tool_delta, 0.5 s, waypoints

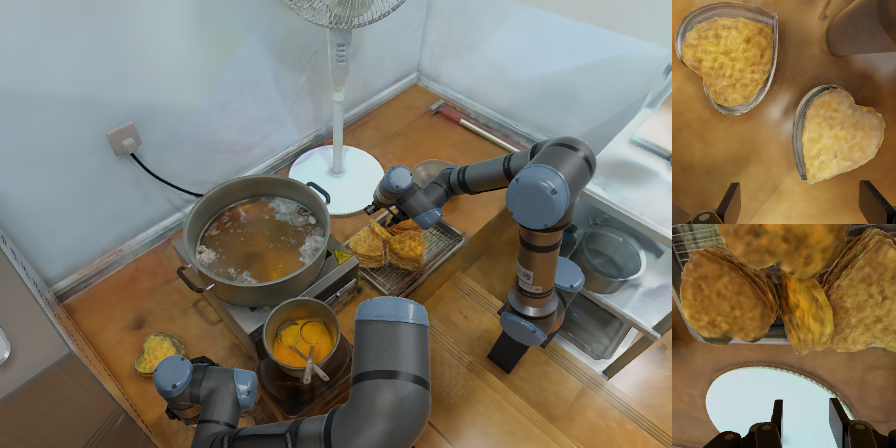R 139 1175 1031, -10 89 45, -78 21 -59, 37. L -316 1196 345, 0 100 -1, 99 0 -12, 87. Camera 1390, 0 78 63, 100 0 0

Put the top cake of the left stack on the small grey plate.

R538526579501500502501 L500500500500500500501
